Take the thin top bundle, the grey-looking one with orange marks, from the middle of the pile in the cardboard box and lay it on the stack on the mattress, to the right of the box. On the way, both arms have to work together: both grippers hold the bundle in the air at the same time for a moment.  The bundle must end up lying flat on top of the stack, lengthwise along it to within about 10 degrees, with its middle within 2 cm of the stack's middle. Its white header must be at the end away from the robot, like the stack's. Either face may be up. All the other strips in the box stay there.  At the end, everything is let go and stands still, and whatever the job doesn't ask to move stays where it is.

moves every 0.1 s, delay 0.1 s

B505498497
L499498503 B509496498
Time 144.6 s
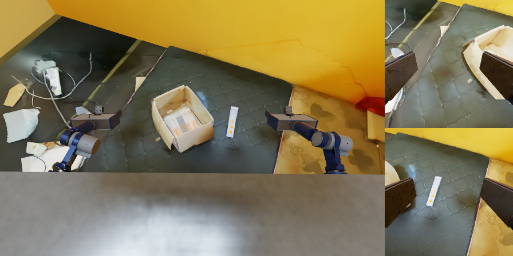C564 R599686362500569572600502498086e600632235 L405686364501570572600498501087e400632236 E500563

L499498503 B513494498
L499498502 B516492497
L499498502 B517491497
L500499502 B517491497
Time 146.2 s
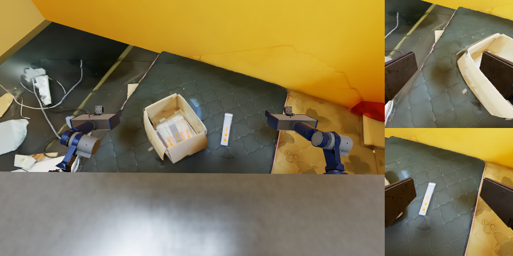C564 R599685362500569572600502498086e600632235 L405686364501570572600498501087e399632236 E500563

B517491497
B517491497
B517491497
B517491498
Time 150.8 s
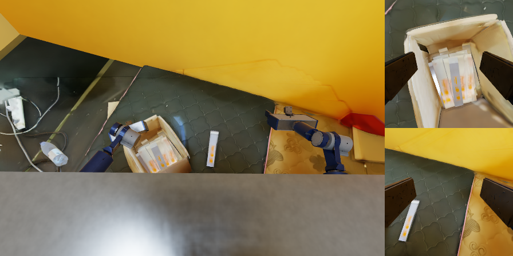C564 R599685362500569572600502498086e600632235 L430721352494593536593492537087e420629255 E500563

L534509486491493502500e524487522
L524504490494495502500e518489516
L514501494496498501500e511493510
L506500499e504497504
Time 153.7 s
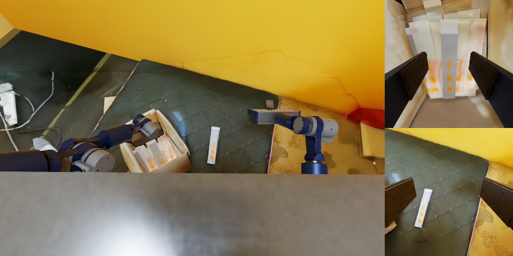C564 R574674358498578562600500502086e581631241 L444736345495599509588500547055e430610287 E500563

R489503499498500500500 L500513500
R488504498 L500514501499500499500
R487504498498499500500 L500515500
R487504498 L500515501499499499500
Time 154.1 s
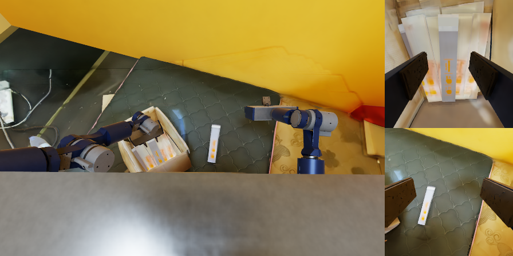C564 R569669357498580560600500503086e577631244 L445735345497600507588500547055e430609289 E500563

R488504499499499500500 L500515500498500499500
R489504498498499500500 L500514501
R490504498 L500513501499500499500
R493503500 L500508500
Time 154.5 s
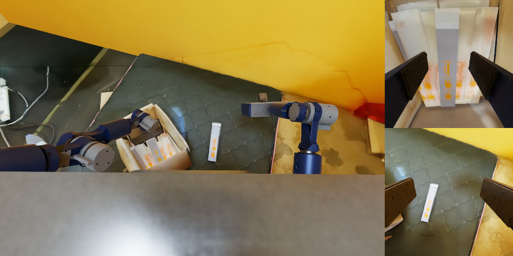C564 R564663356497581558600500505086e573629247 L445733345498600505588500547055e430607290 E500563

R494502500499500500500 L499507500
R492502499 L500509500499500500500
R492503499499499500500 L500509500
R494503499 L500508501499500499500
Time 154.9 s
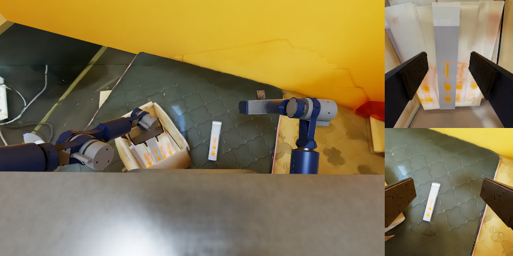C564 R561660356497582557600500505086e571628249 L445733344499600503588500547055e430606291 E500563

R494501499499500500500 L500507500
R494503499 L500508501
R495501499 L500506500
R496502499499500500500 L499506500499500500500
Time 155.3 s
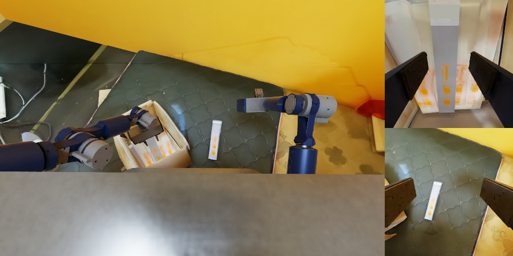C564 R558658355497583556600500506086e569627251 L446732345500600503588499547055e429605292 E500563

R496501500 L499505500
R496502500 L500505500
R497501499 L500504499
R497501499499499500500 L500505500499500500500
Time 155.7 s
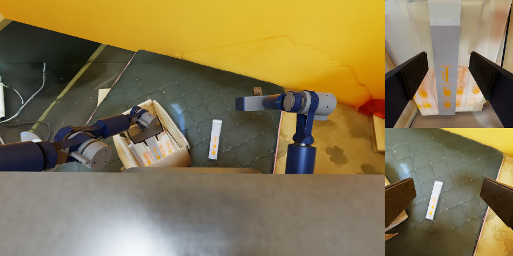C564 R557656355497583555600500506086e567627252 L445732345500600502588499547055e429605293 E500563

R497502500 L500505501
R497502500 L500504500499500499500
R496501499 L500504500
R496501499 L499505501
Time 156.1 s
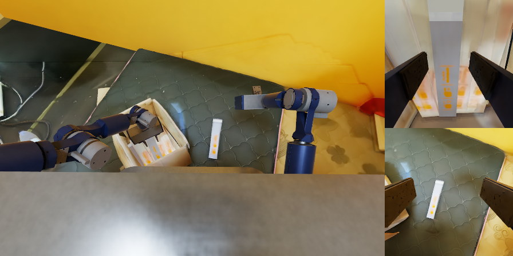C564 R555654355496584554600500506086e566626253 L445731344500600500588499547055e429605293 E500563

R497501500499500499500 L499505500
R497502500 L500504500
R497501500 L500504500
R498501500 L500503500
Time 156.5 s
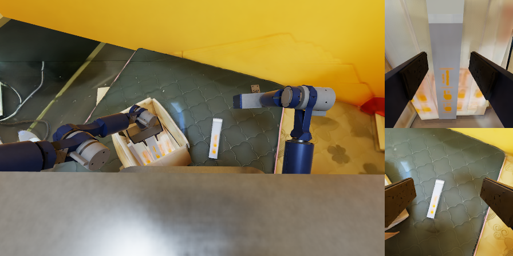C564 R554653355497584554600499506086e565625254 L445731345501600501588499547055e428605293 E500563

hold
hold
hold
hold
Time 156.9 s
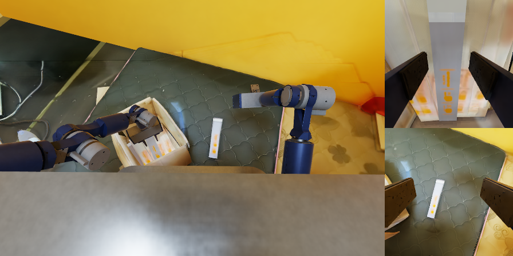C564 R554652355497584554600499506086e565625254 L445731345500600500588499547055e428605293 E500563

hold
hold
hold
hold
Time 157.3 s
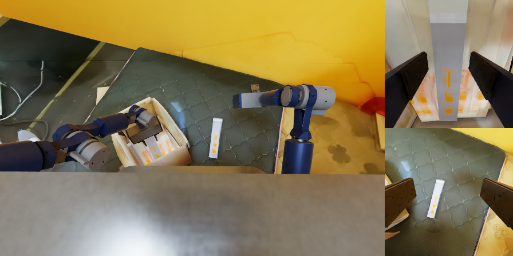C564 R554652355497584554600499506086e565625254 L444731345500600500588500547055e428605293 E500563

hold
hold
hold
hold
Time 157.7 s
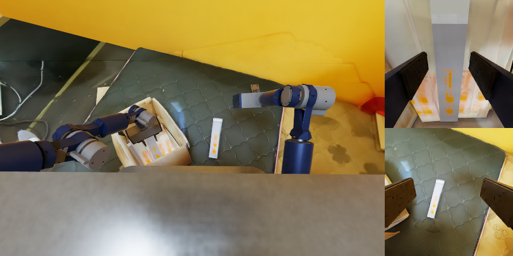C564 R554652355497584554600499506086e565625254 L444731345500600500588500547055e428605293 E500563

L500502500
L499504500
L499505499
L500505499
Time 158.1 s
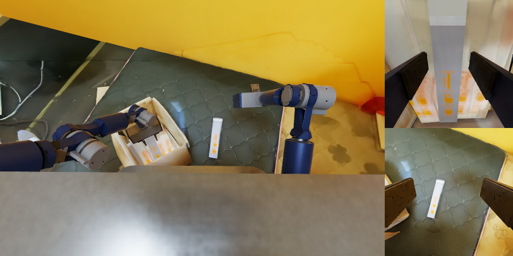C564 R554652355497584554600500506086e565625255 L444731345500600501588499547055e428605293 E500563

L499504499
L499504500
L500504500
L500505500
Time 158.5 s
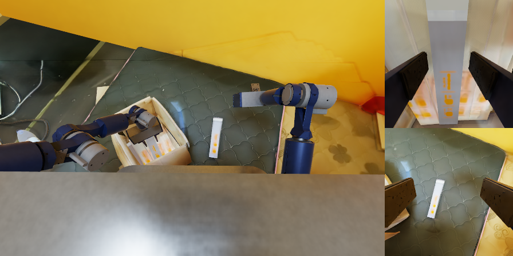C564 R554651355497584554600500506086e565625255 L445732345501600500588499547055e427605293 E500563

L500505500
L500505500
L500505500
L500504500
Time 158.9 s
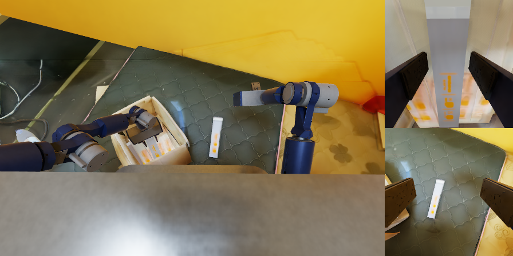C564 R554650355497584554600500506086e564625256 L445732345501600500588499547055e427606293 E500563

L500503500
hold
hold
hold
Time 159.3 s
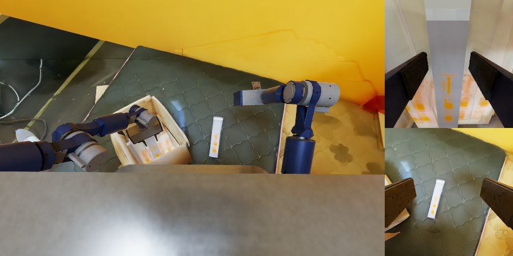C564 R554649355497584554600500506086e564624256 L445731345500600500588500547055e427605294 E500563

hold
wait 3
L500501501500500500495
L500501500500500500495
L500501500500500500490
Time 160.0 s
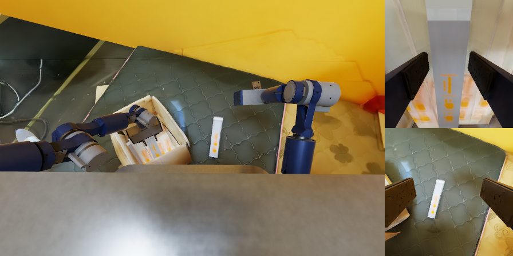C564 R554649355497584554600500506086e564624256 L445731345500600500588500547053e427605294 E500563

L501501500500500500490
L501501500500500500490
L500501500500500499490
L500502500500500499490
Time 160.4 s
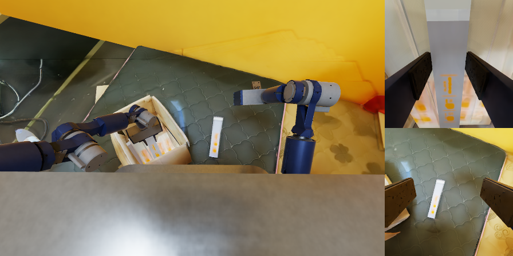C564 R554648355497584554600500506086e564624256 L444731345500600500588500547045e427605294 E500563

L501501500501500500495
L501501500500500500495
L501495501500500500495
L500489503500500500505
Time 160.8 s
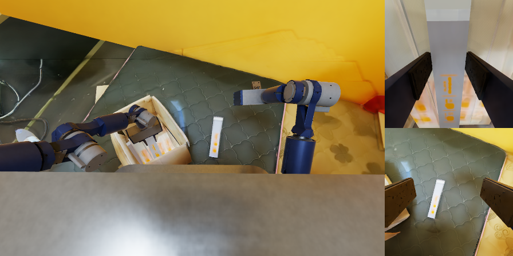C564 R554648355497584554600500506086e564624256 L444731345500600500588500547045e427605294 E500563

L500486503
L500486503
L500486503
R500502499 L500486503
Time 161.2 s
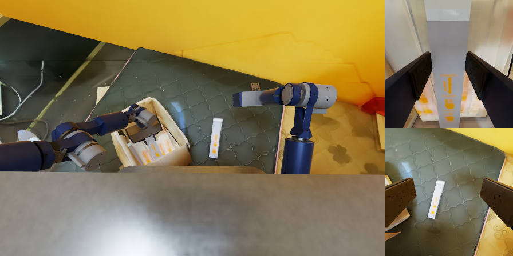C564 R553651355497584554600500506086e564625255 L444731346500600500588500547045e427605294 E500563

R500503499 L500486503
R500504500 L500486503500502500500
R500504500 L500485503
R500504500 L500485504500501500500
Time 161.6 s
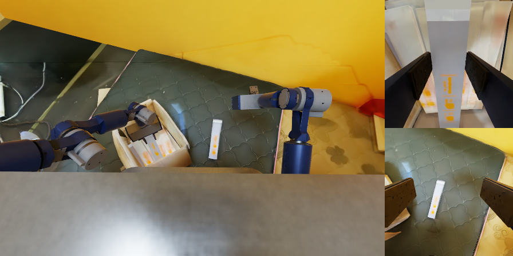C564 R553655355497584554600500506086e565626253 L444729347500600500589500546045e427604295 E500563

R500504500 L500486504500502500500
R500505500 L501486504
R500503500 L501485503500502500500
R500503500 L501486503
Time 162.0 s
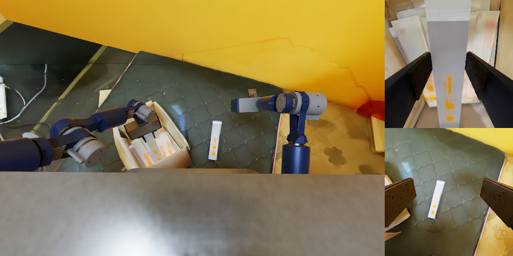C564 R553659355497584554600500506086e566626251 L443727348500600500590500544045e427603296 E500563

R500504500 L501486503500502499500
R500505499 L501486504500503499500
R500504499 L500486504
R500504500 L500486503501502500500
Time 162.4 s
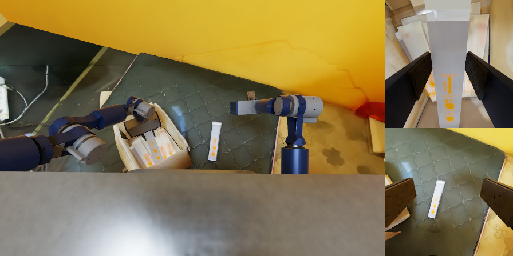C564 R553663355497584554600500506086e567627250 L444725350501600499591500541045e427602297 E500563

R500503500 L501485503501503500500
R500503500 L501485503500503500500
R500504500 L501486503500503500500
R500506500 L501486503501503500500e486530477
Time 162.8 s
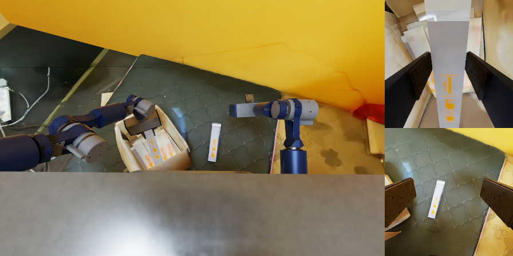C564 R553667355497584554600500507086e568628248 L444724351500600499593500537045e427603296 E500563

R500504499e500505501 L501485502500503500500e484538475
R500506500 L498489499499503500500e491521486
R500503500 L500489500499503500500
L501487502500504500500e496509494
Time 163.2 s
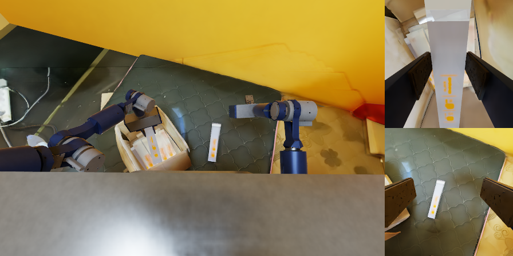C564 R553668355497584554600500507086e568628248 L445717352501600499595499532045e423609291 E500563

L501488501500504500500e496509494
L502488501500504500500
L502488502500504500500
L501488502500504500500
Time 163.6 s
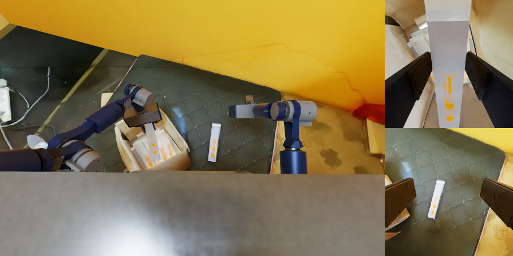C564 R553668355497584554600500506086e568628248 L446711354501600500597499526045e422611290 E500563

L502487501500505500500
L502487501500505500500
L502488502500504500500
L502488502500504500500
